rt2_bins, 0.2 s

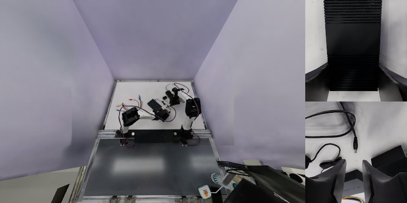R 330 -206 55, 0 0 -100, -100 -9 0, 24. L 190 -99 20, 46 -41 -78, -71 -71 -4, 65. Camera -171 11 954, 52 0 -86, -1 -100 -1

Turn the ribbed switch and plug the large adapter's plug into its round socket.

0 129 128 114 128 127 129 187 126 130 128 128 129 105 113
